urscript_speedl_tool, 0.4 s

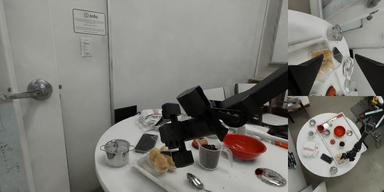R 62 274 509, -61 54 58, -20 -81 55, 84. Camera 419, 0 25 97, 100 -2 0

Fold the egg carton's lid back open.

speedl(in_tool([-0.038, 0.037, -0.031, -0.01, -0.04, 0.03]), a=5)
rq_move(3)
